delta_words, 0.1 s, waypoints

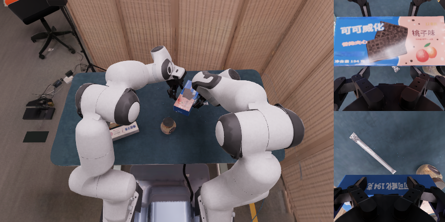R 171 967 634, -38 91 18, -45 -1 -89, 85. L 68 969 685, 37 91 -18, -44 0 -90, 85. Camera 1124, -1 86 50, 100 1 0

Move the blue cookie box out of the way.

R left 46 away 15 tipaway 0 L left 37 away 15 tipnear 1 ccw 1
